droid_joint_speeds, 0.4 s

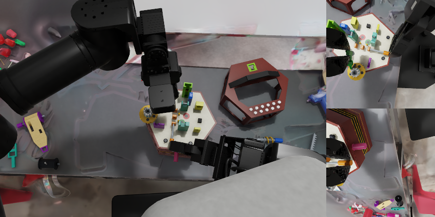R joints -42 -54 87 -132 57 8 43, 288 22 150, 29 59 -76, 14 76 64, 11. L joints -74 30 -81 -88 -8 -29 -89, 398 38 232, -17 -8 -98, -5 100 -7, 10. Camera 151 56 914, 31 -2 -95, -5 -100 0

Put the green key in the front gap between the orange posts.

[0.00, 0.00, 0.00, 0.00, 0.00, 0.00, 0.00, 1.00, -0.03, -0.18, -0.18, 0.08, -0.06, -0.14, 0.14, 1.00]
